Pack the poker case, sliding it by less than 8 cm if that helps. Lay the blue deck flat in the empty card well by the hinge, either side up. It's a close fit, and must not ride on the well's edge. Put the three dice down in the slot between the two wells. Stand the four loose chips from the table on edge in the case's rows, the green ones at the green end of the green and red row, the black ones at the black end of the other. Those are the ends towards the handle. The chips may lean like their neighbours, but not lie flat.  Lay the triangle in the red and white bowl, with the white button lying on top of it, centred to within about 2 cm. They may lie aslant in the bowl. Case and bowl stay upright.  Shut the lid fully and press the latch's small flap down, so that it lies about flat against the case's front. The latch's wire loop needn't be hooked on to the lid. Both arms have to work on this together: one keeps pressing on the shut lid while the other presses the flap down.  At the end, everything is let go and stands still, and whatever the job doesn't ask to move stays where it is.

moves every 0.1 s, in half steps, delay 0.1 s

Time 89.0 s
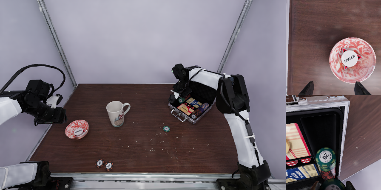C539 R564643425515590541436477573038 L402629356501591542600498502057

R499508496
R499506496
R499508496
R499508496
R499508496
R499506496
R499506496
R499506496
R499506496
R499506496
R499506496
R499520501499500501490
R497536508500500503490
R500552508
R504568507
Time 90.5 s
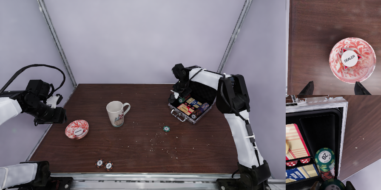C539 R564644425514590542436476573038 L402629356501591542600498502057

R508572503496500498490
R510568502496500498490
R510552504
R511550503
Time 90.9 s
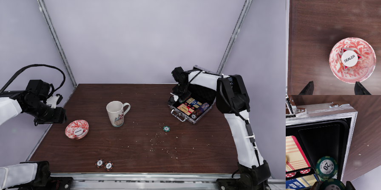C539 R564649425513590541436476573038 L402629356501591542600498502057

R510542502
R508538503
R507538502494500497490
R507536499494500497490
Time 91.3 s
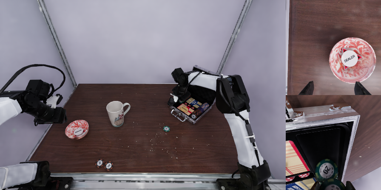C539 R564651425513590542436475573038 L402629356501591542600498502057

R507530499494500497490
R506514500
R506500503
R506494503
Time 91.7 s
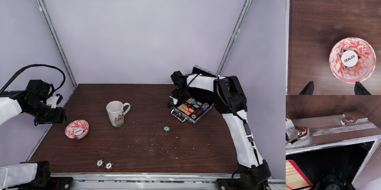C539 R564656424514591539436478573038 L402629356501591542600498502057

R504494502
R501494501
R500494500
R500494500
R500494500
R500494500
R500494500
R500496500
R500494500
R500496500
R500496500
R500496500
R500496500
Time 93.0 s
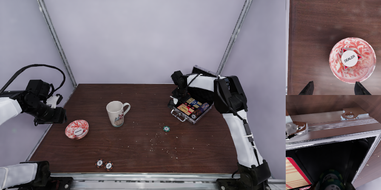C539 R565655425514591539436478573038 L402629356501591542600498502057

hold
hold
R500498500501500501514
R499498501501500501507
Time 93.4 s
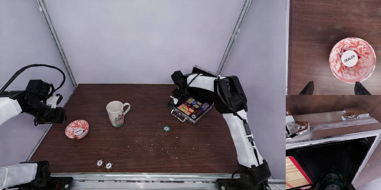C539 R565655425514591539436478573038 L402629356501591542600498502057

R500498500500500500505
R503500497
R502500496
hold
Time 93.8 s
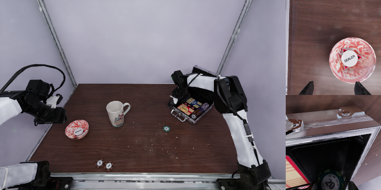C539 R564655425513591540436477573044 L402629356501591542600498502057

hold
R497482494499502501500
R493466487499504501500
R461436474505508514500
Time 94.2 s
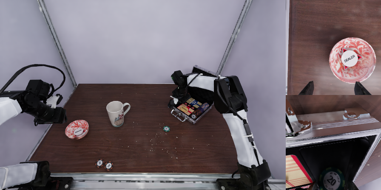C539 R565655424514591538436479574044 L402629356501591542600498502057

R427412462516514529500
R386408430521518551500
R351414399523518570500
R337442379517518578500
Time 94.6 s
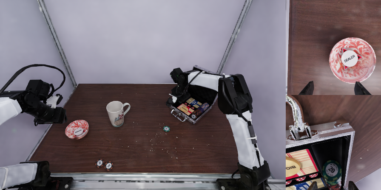C539 R561648419511591539440475576044 L402629356501591542600498502057

R336466375510518582500
R340484376500518581500
R343492373493518582500
R341490375487516582507
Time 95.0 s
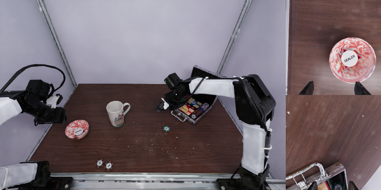C539 R538643395484589542457455578044 L402629356501591542600498502057

R342486372483516580507
R340484371476512579508
R340484368470510579500
R343486362462508576505
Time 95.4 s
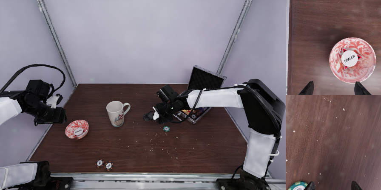C539 R518645374460585535474453584053 L402629356501591542600498502057

R346488359456506573500
R346486357452502568500
R348490352445500564500
R353506350438494557500
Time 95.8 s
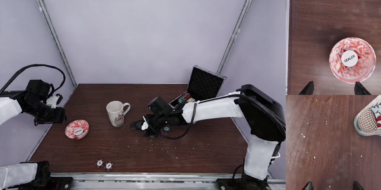C539 R498645353438576522487463592056 L402629356501591542600498502057

R361524346431490547500
R374530354433488537500
R383522366437486533500
R399502400457488527500
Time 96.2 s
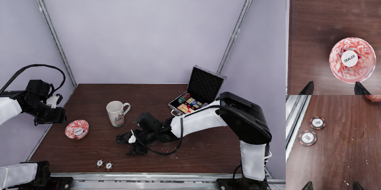C539 R481652332427569499487488599056 L402629356501591542600498502057

R415490426473490523500
R444484456484494518500
R462482472490496515500
R475486482493496513500
